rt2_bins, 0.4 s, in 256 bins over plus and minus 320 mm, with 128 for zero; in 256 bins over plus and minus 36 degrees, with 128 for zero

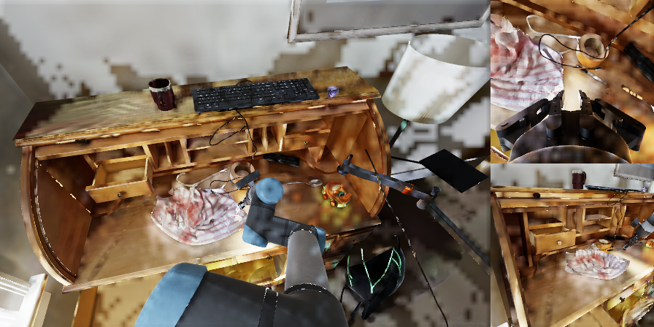R 671 -136 277, 49 9 -87, 37 -92 11, 30. Camera 177 -14 1054, 66 -14 -74, -22 -98 -1

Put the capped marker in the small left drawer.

0 151 98 118 131 104 184 165
